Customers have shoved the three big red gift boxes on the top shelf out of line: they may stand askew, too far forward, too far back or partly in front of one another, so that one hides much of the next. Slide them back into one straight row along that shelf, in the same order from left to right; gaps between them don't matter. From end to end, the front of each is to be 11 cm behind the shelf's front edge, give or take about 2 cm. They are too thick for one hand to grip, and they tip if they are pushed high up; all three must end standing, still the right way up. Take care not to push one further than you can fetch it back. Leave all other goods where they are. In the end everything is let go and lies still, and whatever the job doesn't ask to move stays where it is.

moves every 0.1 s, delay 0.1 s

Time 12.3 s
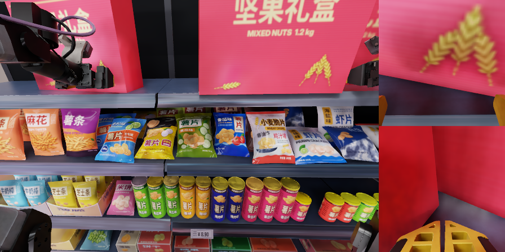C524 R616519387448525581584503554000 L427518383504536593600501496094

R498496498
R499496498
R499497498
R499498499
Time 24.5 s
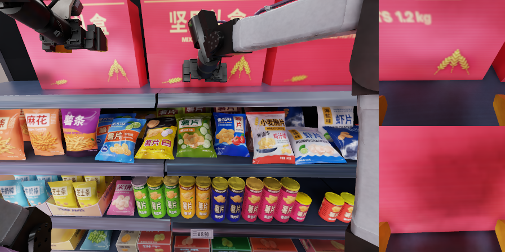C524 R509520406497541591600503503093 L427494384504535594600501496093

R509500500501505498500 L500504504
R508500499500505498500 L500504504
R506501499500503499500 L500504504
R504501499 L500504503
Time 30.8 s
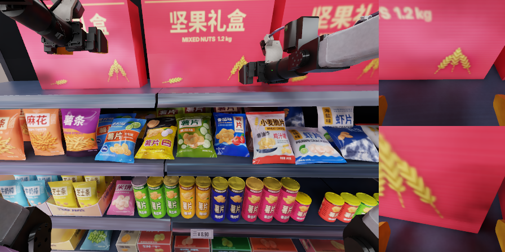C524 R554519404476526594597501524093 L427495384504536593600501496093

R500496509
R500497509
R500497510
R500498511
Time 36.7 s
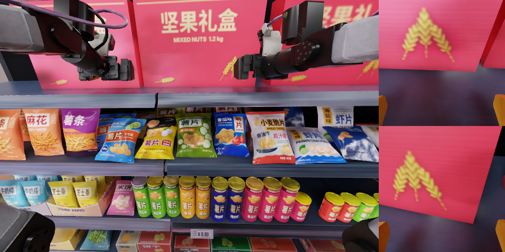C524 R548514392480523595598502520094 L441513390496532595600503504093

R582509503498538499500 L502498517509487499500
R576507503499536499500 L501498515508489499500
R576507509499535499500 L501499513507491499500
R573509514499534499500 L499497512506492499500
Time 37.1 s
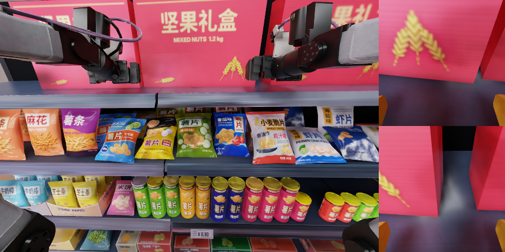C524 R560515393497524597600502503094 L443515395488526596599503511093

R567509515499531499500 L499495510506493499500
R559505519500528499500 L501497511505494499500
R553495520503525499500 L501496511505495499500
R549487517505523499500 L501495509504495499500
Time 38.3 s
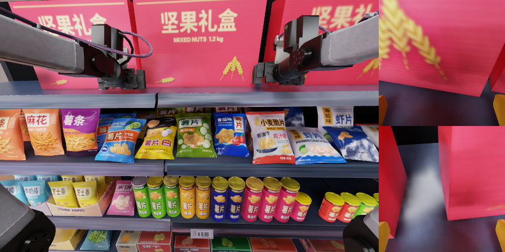C524 R570521403512530595599500487094 L444521403482525595598504517093

R541491515505518499500 L500482509506497499500
R541492512505518499500 L499481506506497499500
R540493509505518499500 L499480504506497499500
R539493508505518499500 L499480504506497499500
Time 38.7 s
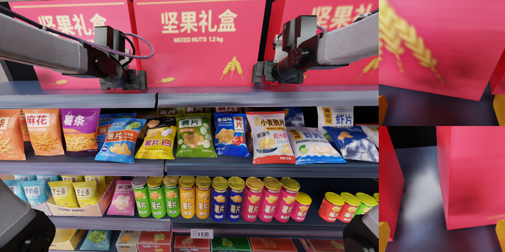C524 R571520405513529595599501486094 L444521404482525595598504517093

R540493508505518499500 L499481504505497499500
R540493508505518499500 L499481504505497499500
R540493508505518499500 L499484503505498499500
R536493505504517499500 L500491501503499499500
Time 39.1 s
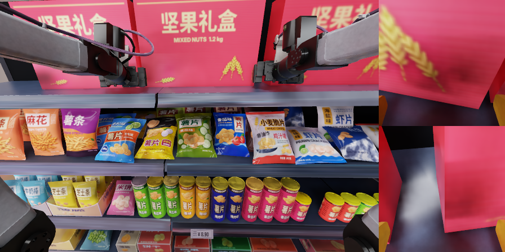C524 R573520406515529595599501484094 L444518405481522596598503519093

R527492500503514499500 L500497500
R518491497503510498500
R512493497502507498500
R508498497500505499500
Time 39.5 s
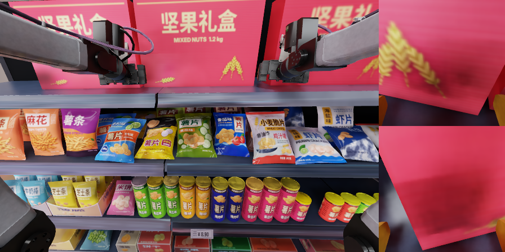C524 R579519408524526594597501474093 L444517405480520596598503520093

R505500497
R502500498
R500501498
R499502498
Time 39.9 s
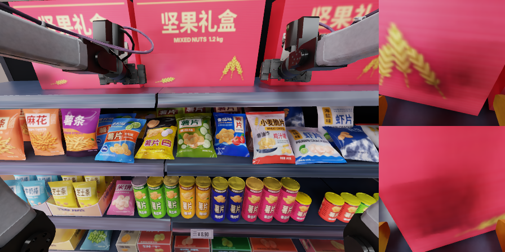C524 R581518408528524593596501471093 L444516405480520596598502520093

R499503498
R499503499
R499503499
R499503499
R499502499
R499502499
hold
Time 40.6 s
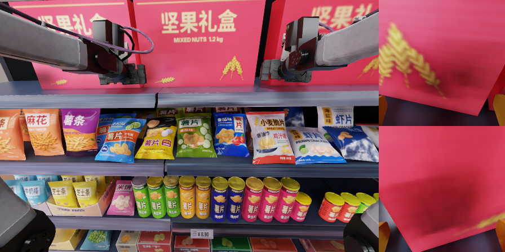C524 R581518408529525592596501470093 L444516405480520596598502520093

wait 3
R501499501 L501501503
R503499501 L501501507
R505499502 L501501509
R505499502 L500504509
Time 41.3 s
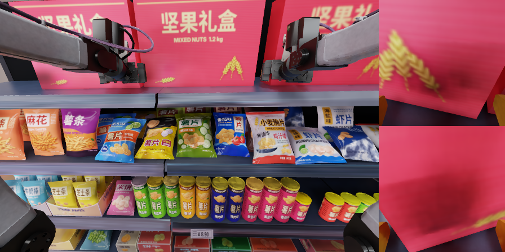C524 R582519408529526592595500470093 L444515406480519596598502520093

R504499502 L495507507
R503499503 L489506505
R504499501 L484505504
R506499499 L480505504
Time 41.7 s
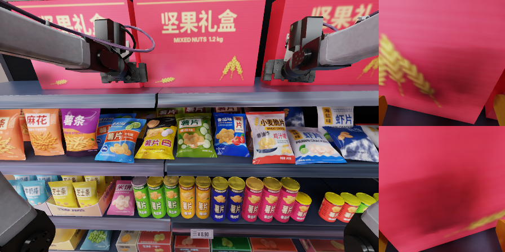C524 R584519408529526592595501470093 L444515408481520596598502519093

R507499497 L478504502
R508499496 L478504501
R509499495 L477504499499497502500
R510499494 L474504498500496503500
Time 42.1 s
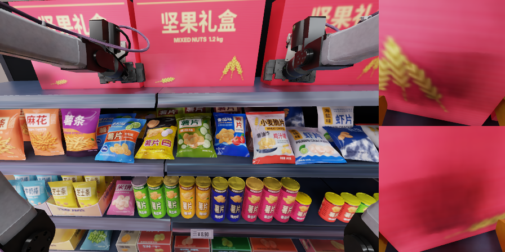C524 R584519408526526593596502473093 L443516409486521597599499514093

R512499492501502498500 L471503496500494503500
R513499491500503498500 L469503495500493503500
R513499491500503497500 L469503495500492503500
R516499489500504497500 L467503494500491504500
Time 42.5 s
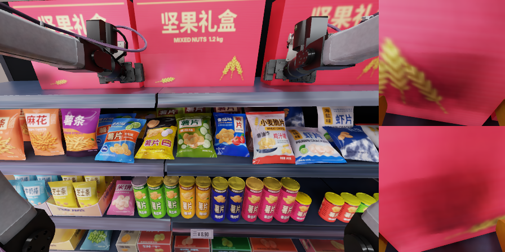C524 R584519408523527594597503475093 L442516409489521597599499511093

R518499487501505497500 L465503493500491504500
R517499487501505497500 L466503493500491504500
R517499488501506497500 L467503493500490504500
R516499491501506497500 L469504492500490504500
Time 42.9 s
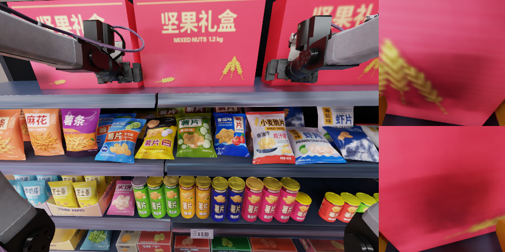C524 R584519407522527594597503476094 L441516409490521597599499510093

R516499491501506497500 L471503492500490503500
R515500491500506497500 L471504492500490503500
R515499491501506497500 L471504492500490503500
R514500493500506497500 L474504493499491503500
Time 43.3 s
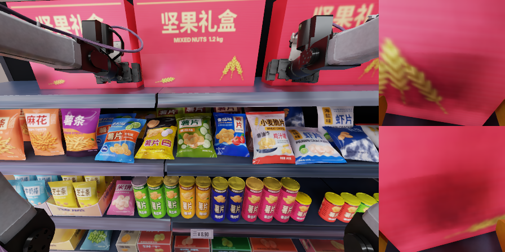C524 R585519406522526594597503476094 L439516409489520597599499511093

R513500495500506498500 L480503495499492503500
R510500498500505498500 L489503498499495502500
R509500499500504499500 L496503499
R508500499500504499500 L500503499
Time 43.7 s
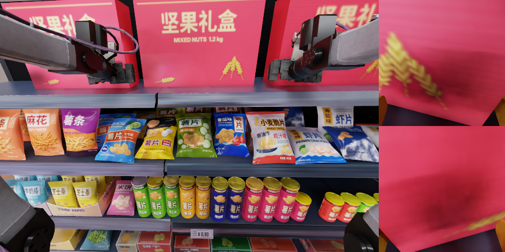C524 R586518405524526594597501475094 L433516408482520596598501518094

R507501499500504500500 L500503499
R504501500 L501503499
R501501500 L501503500
R499501501 L501503500
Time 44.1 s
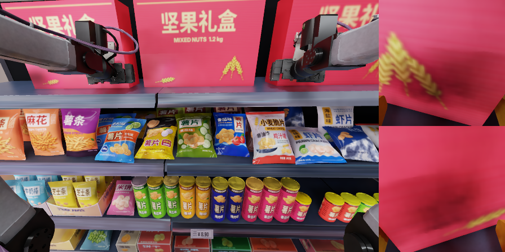C524 R589518405528526593596500471094 L433516408481519596598501519094

R499501501 L501503500
R499501501 L501503500
R499501501 L501503500
R499501501 L501503500
R499501501 L501503500
L501503500
L501503500
R499501501 L501503500
R490499489500496500500 L509500488499503500500
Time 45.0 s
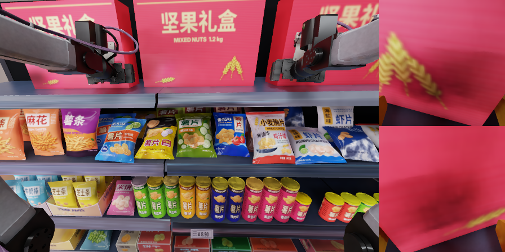C524 R589518405528526593596501471094 L433516408481519596598501519094

R481496477500493500500 L516498475499506500500
R480496475500492500500 L518497474499506500500
R466495476500486500500 L532492477500513500500
R451498482499478500500 L547487483502520499500
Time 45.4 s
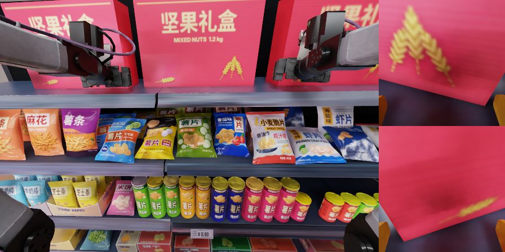C524 R589516399530524593595501469094 L431518401478522595598503522094

R449506490497477500500 L550488489503522499500
R439510495496471500500 L558488492503526498500
R428510499496465499500 L564487494504530497500
R421512500496462499500 L571488497504533497500
